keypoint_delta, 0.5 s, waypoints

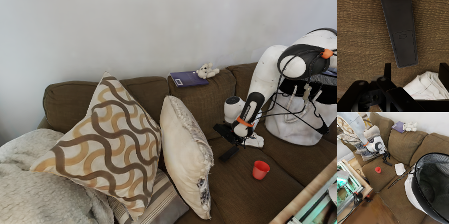R 458 752 809, 31 94 13, -48 3 88, 62. Camera 855, 3 56 83, 100 -6 0

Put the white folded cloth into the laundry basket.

R626478596388524481481502500
